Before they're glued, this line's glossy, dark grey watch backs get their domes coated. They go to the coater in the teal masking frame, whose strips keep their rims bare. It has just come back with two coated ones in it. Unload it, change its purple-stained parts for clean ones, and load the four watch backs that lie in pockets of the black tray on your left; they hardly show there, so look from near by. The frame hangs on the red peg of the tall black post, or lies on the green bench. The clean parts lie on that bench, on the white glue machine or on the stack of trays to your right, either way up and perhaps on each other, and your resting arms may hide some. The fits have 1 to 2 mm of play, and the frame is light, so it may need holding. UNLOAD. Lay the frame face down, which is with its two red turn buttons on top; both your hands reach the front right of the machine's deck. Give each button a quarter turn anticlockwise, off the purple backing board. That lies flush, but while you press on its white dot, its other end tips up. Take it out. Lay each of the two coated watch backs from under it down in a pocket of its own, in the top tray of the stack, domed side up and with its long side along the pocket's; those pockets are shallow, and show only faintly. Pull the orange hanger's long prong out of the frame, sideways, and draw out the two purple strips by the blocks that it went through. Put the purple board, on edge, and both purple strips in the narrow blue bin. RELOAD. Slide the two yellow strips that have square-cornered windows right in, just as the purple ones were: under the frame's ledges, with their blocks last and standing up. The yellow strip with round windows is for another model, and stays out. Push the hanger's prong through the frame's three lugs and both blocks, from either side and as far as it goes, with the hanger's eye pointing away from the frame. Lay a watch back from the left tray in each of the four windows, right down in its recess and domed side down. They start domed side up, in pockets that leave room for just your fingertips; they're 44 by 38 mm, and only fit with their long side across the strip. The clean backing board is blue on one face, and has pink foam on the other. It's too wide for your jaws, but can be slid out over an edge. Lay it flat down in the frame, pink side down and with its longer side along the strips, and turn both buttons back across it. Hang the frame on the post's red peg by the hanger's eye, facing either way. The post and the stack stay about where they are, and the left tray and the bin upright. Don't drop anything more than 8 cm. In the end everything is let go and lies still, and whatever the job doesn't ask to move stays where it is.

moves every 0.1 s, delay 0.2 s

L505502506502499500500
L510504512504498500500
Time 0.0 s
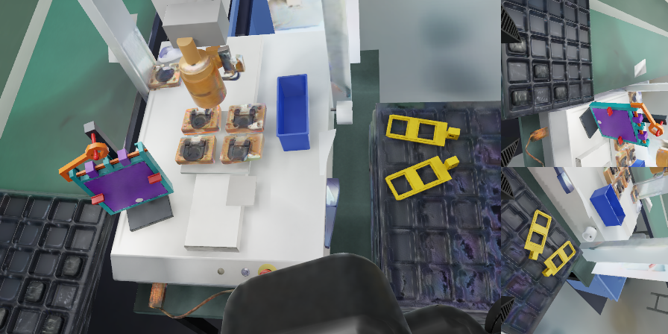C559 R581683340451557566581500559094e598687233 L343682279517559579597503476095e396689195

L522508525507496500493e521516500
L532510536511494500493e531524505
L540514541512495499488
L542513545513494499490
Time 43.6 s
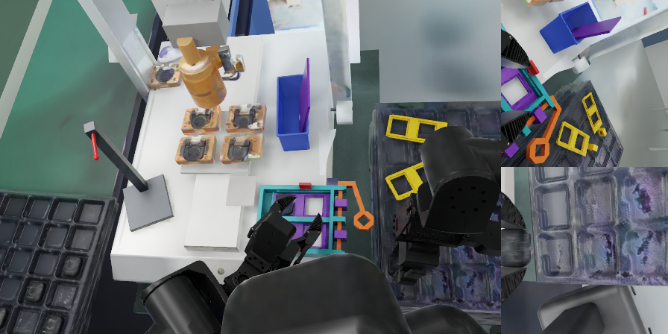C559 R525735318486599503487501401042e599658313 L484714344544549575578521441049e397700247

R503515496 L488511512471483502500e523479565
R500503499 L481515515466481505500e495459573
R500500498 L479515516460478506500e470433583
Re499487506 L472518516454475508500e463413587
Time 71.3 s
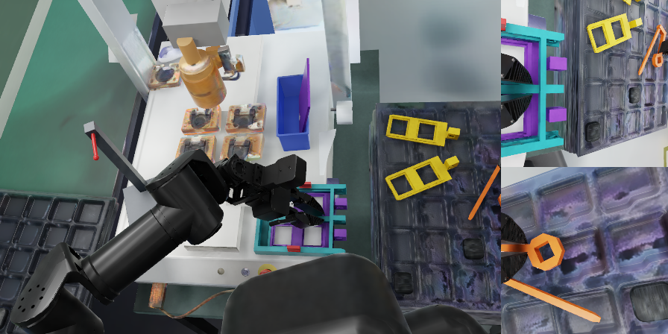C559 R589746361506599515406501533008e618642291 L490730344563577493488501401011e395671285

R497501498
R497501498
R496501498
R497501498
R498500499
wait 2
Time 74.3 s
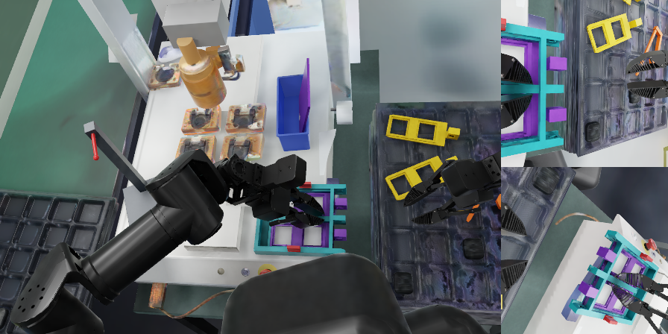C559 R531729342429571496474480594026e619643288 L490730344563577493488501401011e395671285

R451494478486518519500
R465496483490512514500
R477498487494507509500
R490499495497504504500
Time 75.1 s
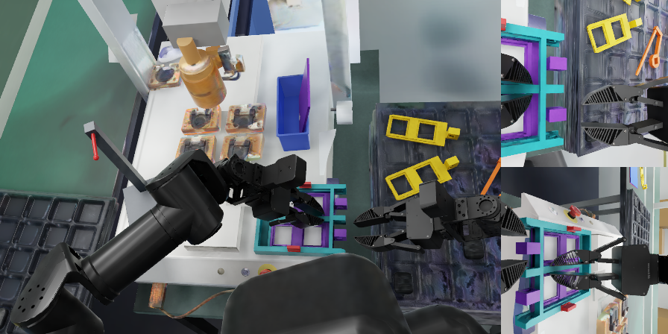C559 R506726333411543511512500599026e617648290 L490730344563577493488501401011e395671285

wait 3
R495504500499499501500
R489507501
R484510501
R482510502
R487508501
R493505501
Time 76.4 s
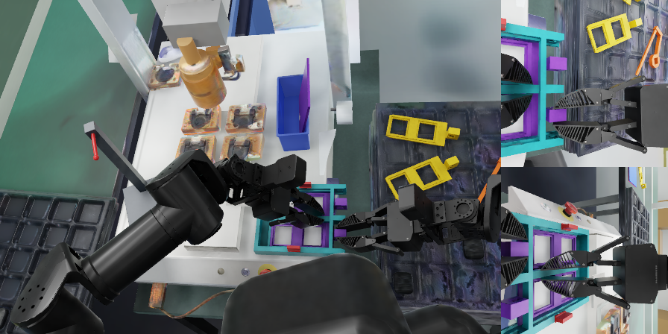C559 R498730334410542510511501599017e613653296 L490730344563577493488501401011e395671285

R500501499500499500485
R500501499500499500485
hold
hold
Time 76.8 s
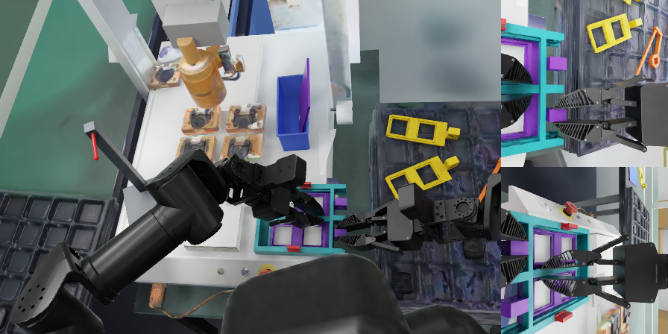C559 R498730334410542509511501599016e613653296 L490730344563577493488501401011e395671285

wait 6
R506501499
R512501498
R524500497
R532500496 L499501502
R540501496 L499501502
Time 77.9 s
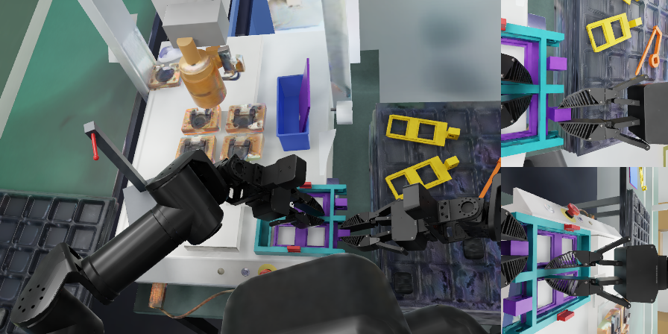C559 R501730334410542509510501600016e614652294 L490730344563577493488501401011e395671285

R544501496 L499500503
R546501496 L498500503
R546501497 L498501503
R546501498 L498501503
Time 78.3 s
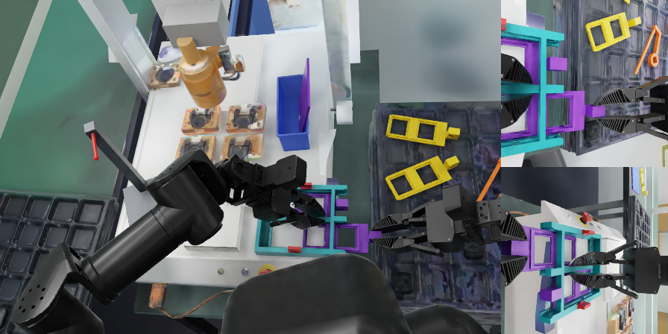C559 R517729331410542508509501600016e618647287 L490730343563577493488501401011e395672285

R546501498 L498500503
R536484499 L498500503
R526467501 L498501503
R510444504 L498500503
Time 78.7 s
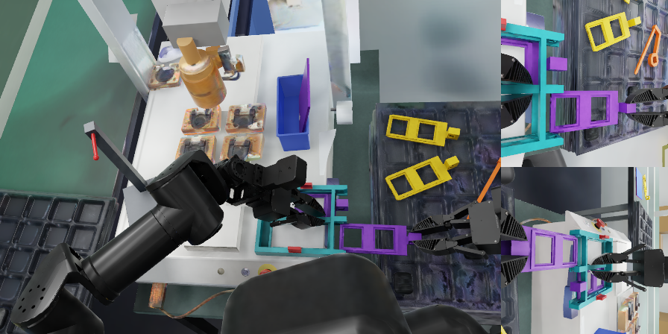C559 R535729329410543507509502600016e621641280 L490730343563577493487501401011e395672285

R501432504e501453473 L498500503
R497426504e496450474 L498501503
R498431500 L498500503
R494431505499503501490 L498500503
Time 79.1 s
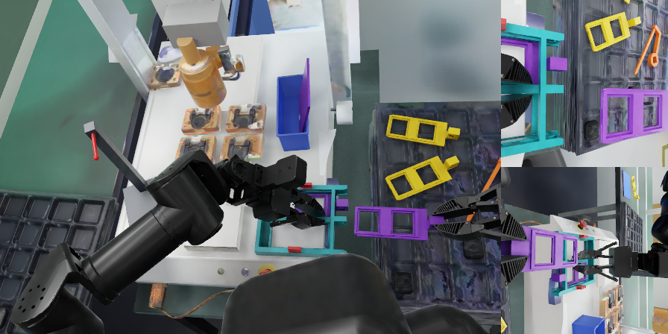C559 R540710329410543509511502599016e623628270 L490730343563577493487501401011e395672285

R490430510497506502490 L498501503
R479440519492514504490 L498501503
R471450528486521506490e487471492 L498500503
R465468529483523507490e492481506 L498500503
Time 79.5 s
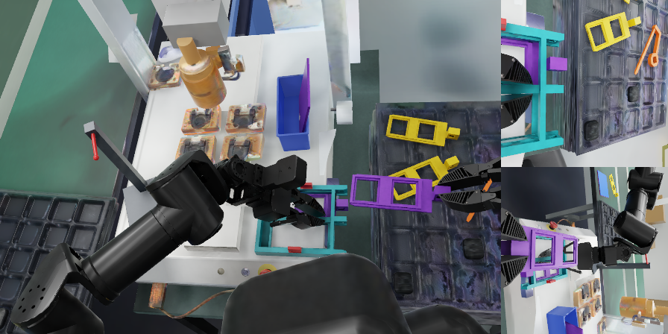C559 R537680333410542514519510598016e619610258 L490730343563577493487501401011e395672285

R465484531482524506490 L498500503
R463493530481523507490 L498500503
R463496531481523507490 L498501503
R464497531481524507490 L498501503
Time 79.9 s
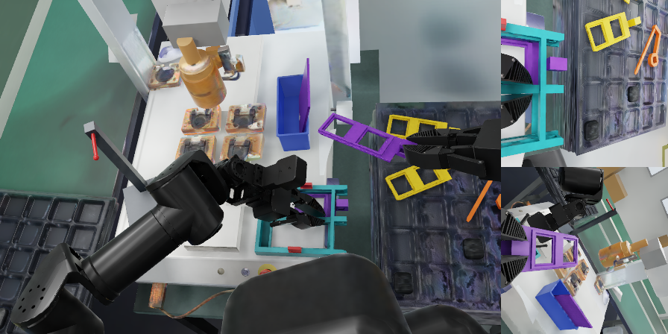C559 R524669347415539536551538577016e617606261 L490730343563577493487501401011e395672285

R464496532481524507490 L498500503
R463496531481524507490 L498500503
R464495533482525508490 L498500503
R468494531484523509490 L498501503
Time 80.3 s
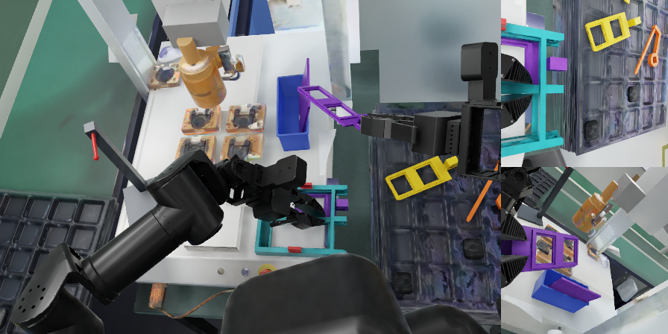C559 R510670361429546553568562538016e619620278 L490730343563577493487501401011e395672285

R478494519489515507490 L498501503
R476493521487516507490 L498500503
R473497532482524507490 L498500503
R462497532480525509490e414551557 L498501503
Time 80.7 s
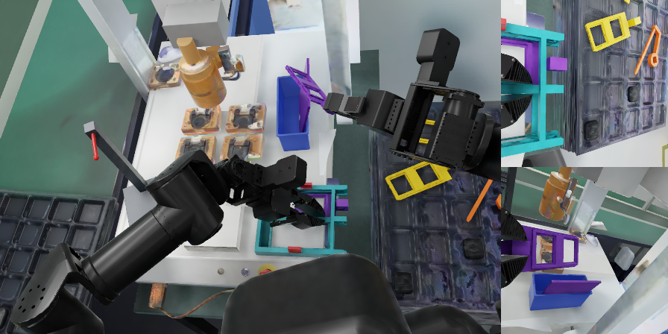C559 R499669372442553562568573502016e609654300 L490730343563577493487501401011e395672285

R463499532480525508490e414525550 L498501503
R464503532480525508490 L498500503
R470515529482522507490 L498500503
R474527525484519506490 L498500503
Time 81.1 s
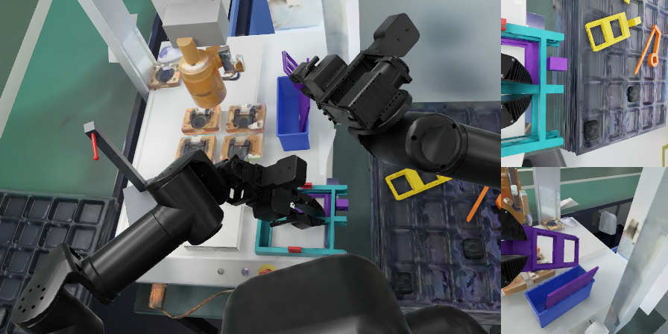C559 R486670386460566564552574456016e578673320 L490730343563577493487501401011e395672285

R488530514491511502490e480493508 L498500503
R498525503497503500490e504493503 L498501503
R505512501 L498501503
R502503499 L498500503
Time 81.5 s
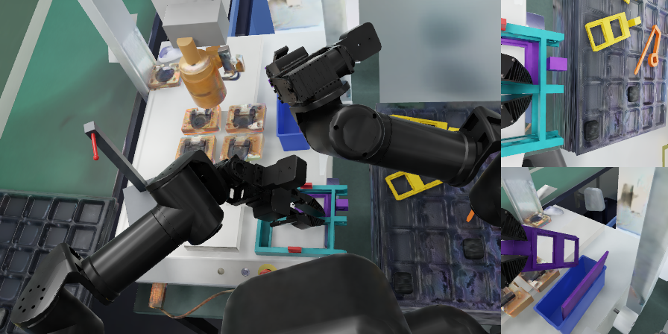C559 R477679394468574559535568435016e560672327 L490730343563577493487501401011e395672285

L498500503
L498500503
L498501503
L498501503
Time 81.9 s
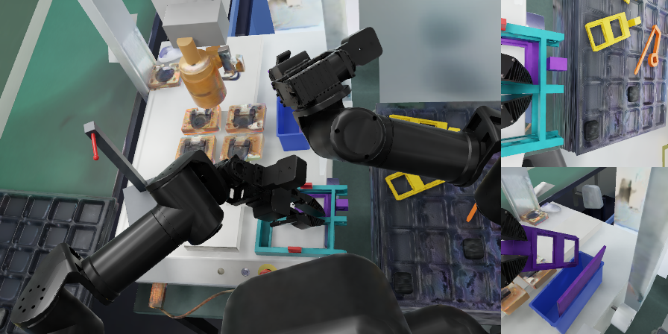C559 R477681394468574559535567435016e562672327 L490730343563577493487501401011e395672285

L498500503
L498500503
R500507500501499501490 L498500503
R499513500502498501490 L498500503
R500524499 L498501503
R500529499e509507494 L498501503
R500532499e509506494 L498500503
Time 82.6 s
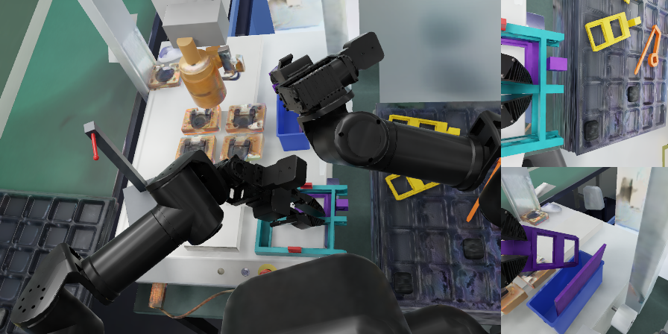C559 R477684394467573560535569436016e563674325 L490730343563577493487501401011e395672285

R500531499 L498500503
R500530499 L498500503
R501530500 L498501503
R501522500 L498501503
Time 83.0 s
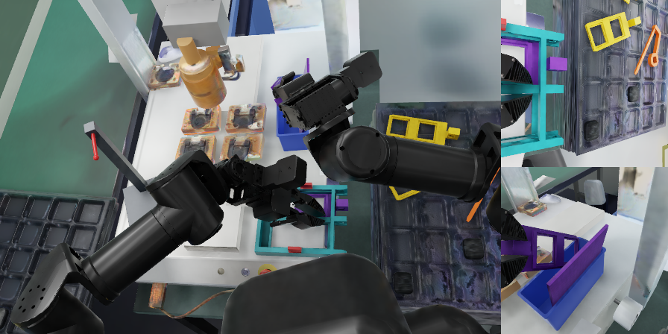C559 R477696394466572560535569437016e565677323 L490730343563577493487501401011e395672285

R501516499 L498500503
R500508500 L498500503
R501504500 L498500503
R500501500501500500514 L498500503
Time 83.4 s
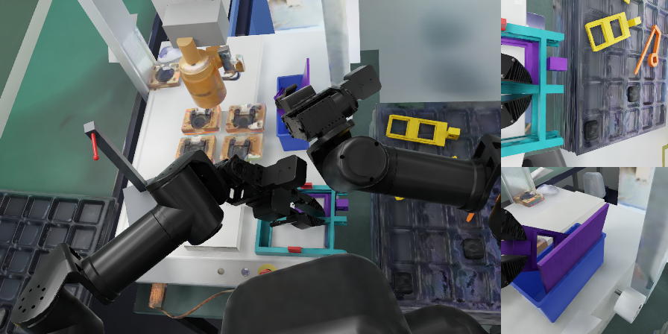C559 R477703394466573560536569436016e566680321 L490730343563577493487501401011e395672285

R500501500501500501512 L498501503
R500501500500500500509 L498501503
L498500503
L498500503
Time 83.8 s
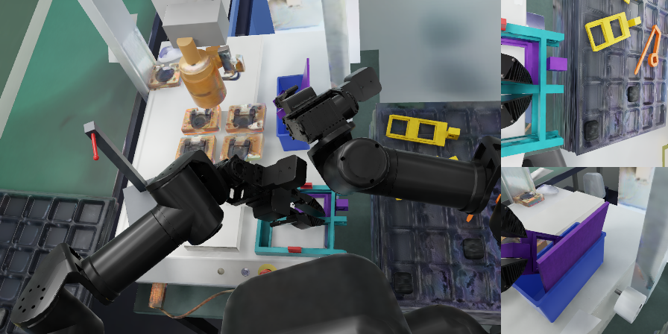C559 R477704394466572560535569437025e566680320 L490730343563577493487501401011e395672285

L498500503
L498500503
R502495494 L498501503
R505488489 L498500503
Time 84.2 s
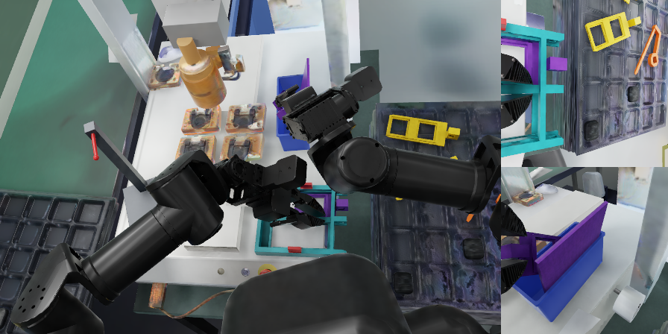C559 R477704394467573560535569437026e567680320 L490730343563577493487501401011e395672285

R512482477506492499500 L498500503
R518480468512485497500 L498501503
R521491464516480494500 L498500503
R518499465520476493500 L498500503
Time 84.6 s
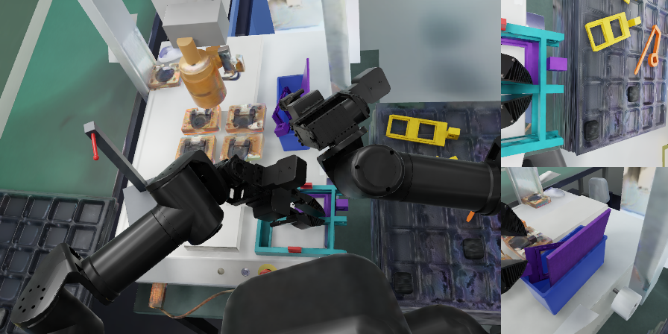C559 R481699387463570562541572444026e574678318 L490730343563577493487501401011e395672285

R519505465520475492500 L498501503
R519506464519474491500 L498500503
R519508467519474491500 L498500503
R520510470519475491500 L498500503
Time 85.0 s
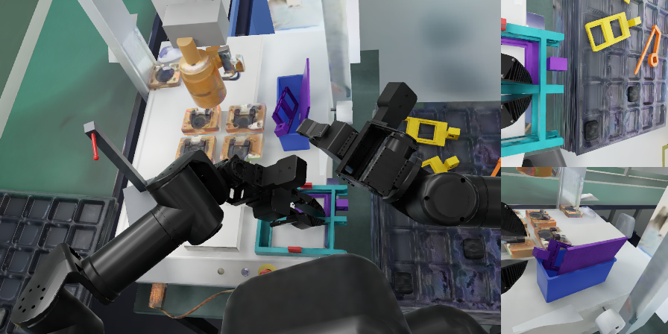C559 R488697373447555564562577485026e599670306 L490730343563577493487501401011e395672285

R519515474519476491500 L498500503
R518517477519476492500 L498501503
R518522481519476491500 L498501503
R519524484519476491500 L498500503
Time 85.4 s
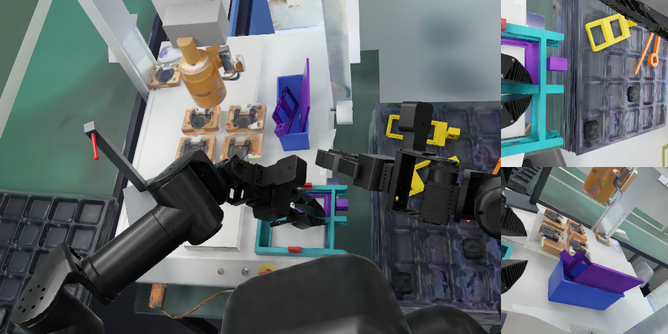C559 R494700361428543555566567534026e614654295 L490730343563577493487501401011e395672285

R517528488519476491500 L498500503
R517531491519476491500 L498500503
R516532493519476492500 L498500503
R515533495519477492500 L498500503
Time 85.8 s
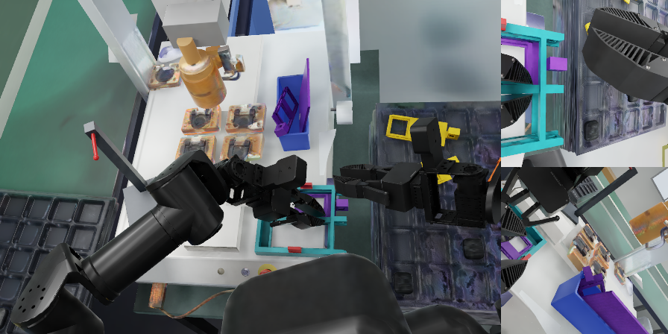C559 R500709354415538537552542575026e617648290 L490730343563577493487501401011e395672285

R514531496518478493500 L498500503
R513529496518479493500 L498501503
R510522498513485495500e496517500 L498500503
R507514499507491497500e497513499 L498500503
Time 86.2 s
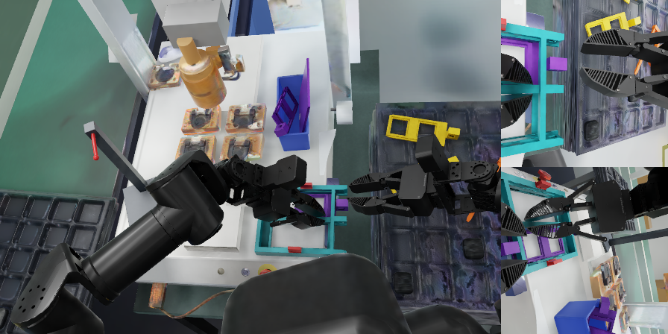C559 R506722350410540516523512597026e616653291 L490730343563577493487501401011e395672285

R503505501504496499500 L498500503
R501501502 L498500503
L498500503
L498500503
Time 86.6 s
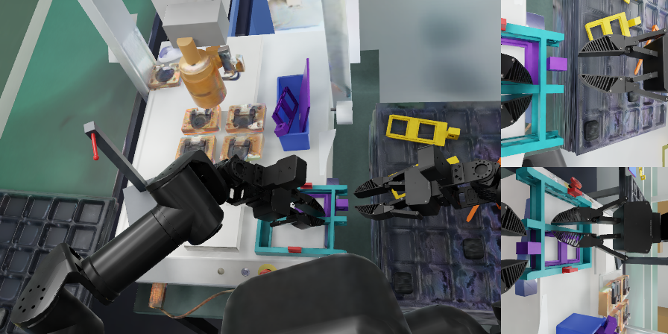C559 R508727349410542509511501599026e614657292 L490730343563577493487501401011e395672285

L498500503
L498500503
L498501503
L498500503
R495502500 L498500503
R490504499500501500500 L498500503
R485507500 L498500503
R482507500 L498500503
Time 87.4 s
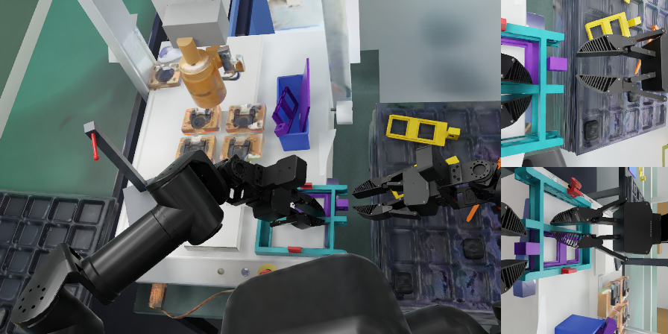C559 R507728350410542509511501599026e614658292 L490730343563577493487501401011e395672285

R487505501 L498500503
R494503502 L498500503
R497502501500500499474 L498500503
R498501500500500499474 L498501503
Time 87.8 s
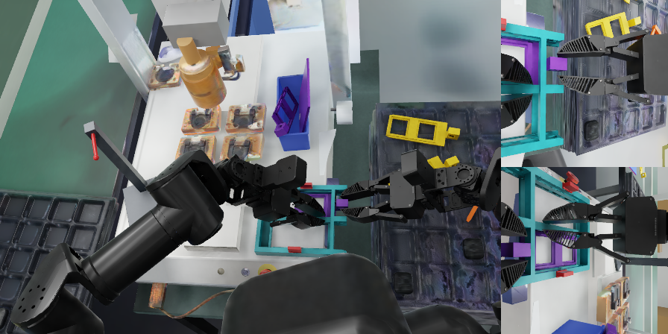C559 R501730350410542510511501599026e612662293 L490730343563577493487501401011e395672285

R499500500500500500483 L498500503
R499500499500500500485 L498500503
R499500499500500500485 L498500503
R499500499500500500485 L498500503
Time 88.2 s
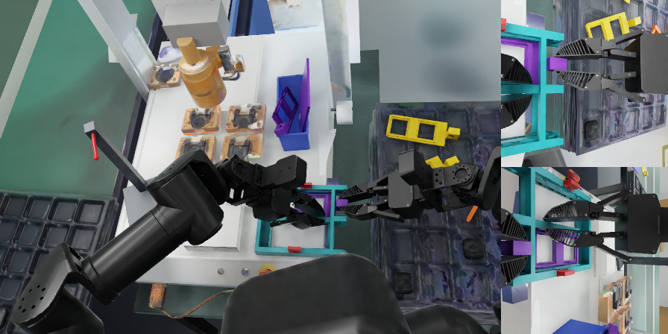C559 R501730350410543510512501599016e611662294 L490730343563577493488501401011e395672285

L498500503
L498500503
L498500503
L498500503
L498500503
L498500503
L498500503
L498500503
R506500499 L498500503
R512499498 L498500503
R523500497 L498501503
R531500497 L498500503
R540501498 L496501505
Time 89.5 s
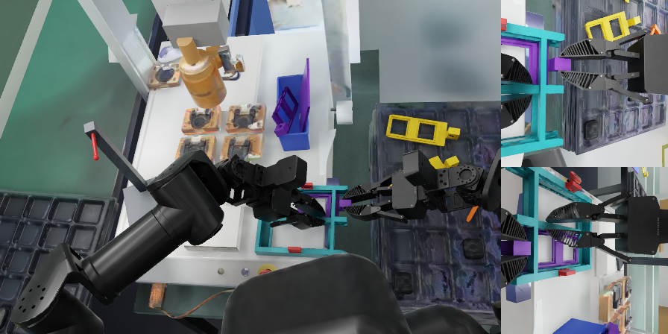C559 R503730349410543510511501599016e613661293 L491730343564577492487501401011e395672285

R545501498 L495501506
R549503499 L493502507
R550505499 L492502507501498502490
R549505498 L493501506
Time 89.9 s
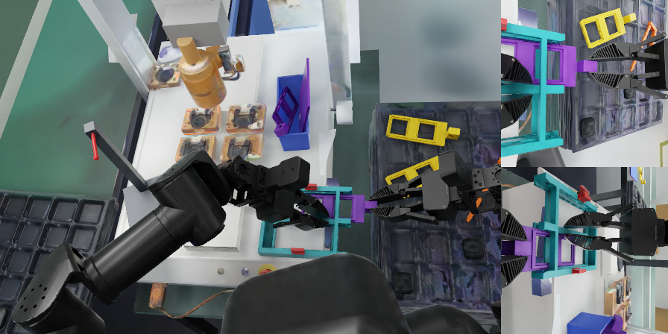C559 R517729347409541509510501599016e616654289 L492729342564576492486501401011e395672285

R547503497 L494500506
R539490498 L494501506
R531477499 L494501506
R516454501 L494500506
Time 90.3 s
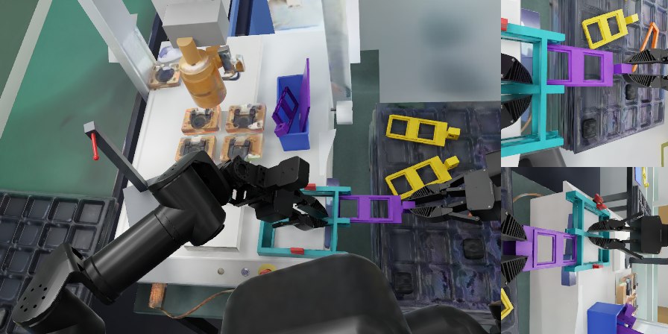C559 R536728345410542509511501599016e619646286 L492730343564577492486501401011e395672285

R505439501 L494500506
R500432502 L494501506
R500433501e489437494 L494501506
R500433501e484437493 L494500506
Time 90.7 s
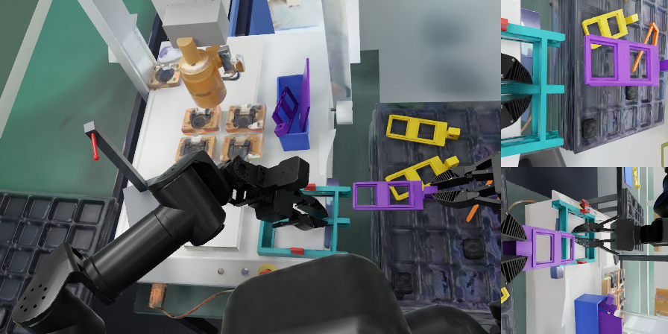C559 R542712345410543510512502599016e620631282 L492730343564577492486501401011e395672285

R499436499 L494500506
R499435500 L494501506
R500434501 L494501506
R498434502504498499490 L494500506
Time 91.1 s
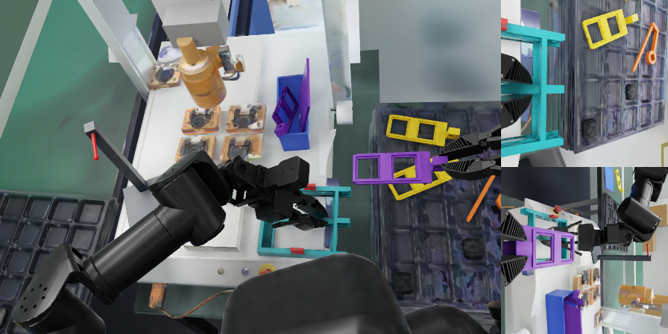C559 R542681345410543510512502599016e614604276 L492730343564577492486501401011e395672285

R496434504507495498490 L494500506
R490442509515488496490 L494501506
R486450514523482495490 L494501506
R484466516526479495490 L494500506
